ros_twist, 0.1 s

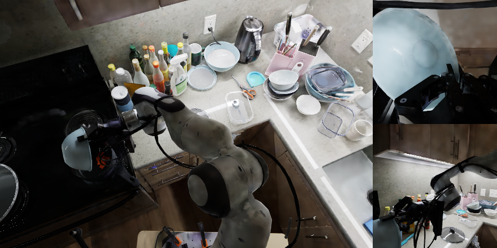R 445 498 462, -45 89 7, 2 -7 100, 6. Camera 127 100 1211, 46 0 -89, 0 -100 0

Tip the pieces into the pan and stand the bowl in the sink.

twist: {linear: {x: 0.000, y: 0.000, z: 0.000}, angular: {x: 0.00, y: 0.00, z: 0.00}}
gripper: {position: 0.000}
